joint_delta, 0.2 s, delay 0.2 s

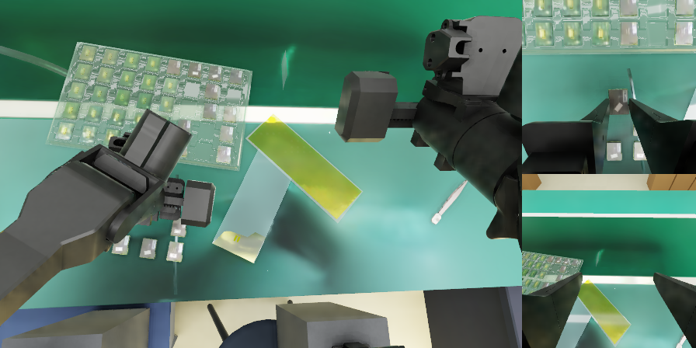R joints 2 70 74 -45 0 1, 350 -219 273, 76 2 -65, 2 -100 -1, 85. L joints -31 90 55 -40 -6 -22, 277 82 45, 27 -4 -96, -15 -99 -1, 21. Camera 156 -14 590, 27 -13 -95, -3 -99 12

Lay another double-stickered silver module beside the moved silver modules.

L465432368559493466496
